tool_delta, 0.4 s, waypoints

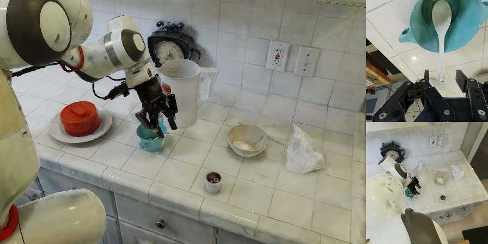R -45 671 798, 38 86 -34, 69 -1 73, 51. Camera 771, 0 62 78, 100 0 0

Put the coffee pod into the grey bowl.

R452498478499518501526
